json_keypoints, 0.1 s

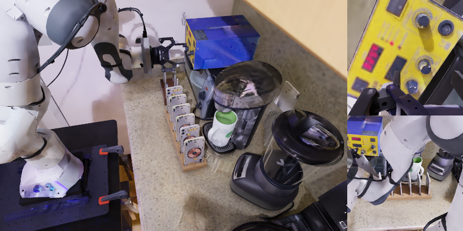R 550 319 247, 100 -8 0, -4 -46 -89, 70. Camera 324 -455 749, 15 65 -75, 97 -23 0
{"arm": {"points": [430.5, 328.9, 247.5, 551.9, 340.1, 287.0, 548.4, 298.7, 207.3]}}

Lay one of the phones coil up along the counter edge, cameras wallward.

{"arm": {"points": [392.4, 313.6, 252.6, 515.3, 319.5, 296.7, 506.8, 271.9, 204.9]}}
